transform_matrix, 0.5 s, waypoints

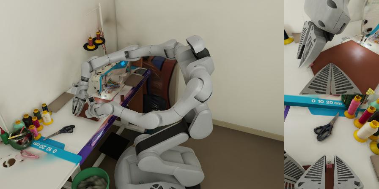R 570 -212 46, 35 37 -86, 82 -56 10, 26. L 486 -231 29, 33 -74 -59, -91 -41 0, 0. Base. Camera 306 1095 1057, -13 -81 -56, -99 16 0
right matrix: 0.447 0.821 0.354 0.570 0.742 -0.562 0.366 -0.212 0.500 0.099 -0.861 0.046; gripper: 0.026
left matrix: 0.244 -0.911 0.331 0.486 -0.535 -0.411 -0.738 -0.231 0.809 0.003 -0.588 0.029; gripper: 0.000
base: 0.000 0.000 0.000

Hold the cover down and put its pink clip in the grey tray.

right matrix: 0.462 0.814 0.353 0.568 0.737 -0.574 0.358 -0.214 0.494 0.095 -0.864 0.026
left matrix: 0.244 -0.912 0.331 0.487 -0.535 -0.411 -0.738 -0.232 0.809 0.004 -0.588 0.025
